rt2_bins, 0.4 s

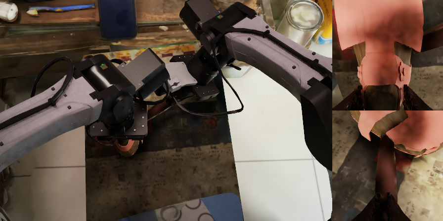R 284 3 67, -33 54 -77, 86 51 -1, 9. L 210 100 88, -1 2 -100, 2 -100 -2, 39. Camera 0 -3 860, 31 2 -95, 0 -100 -2

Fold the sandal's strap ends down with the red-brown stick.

0 131 126 128 128 128 128 255 131 131 127 130 128 129 255
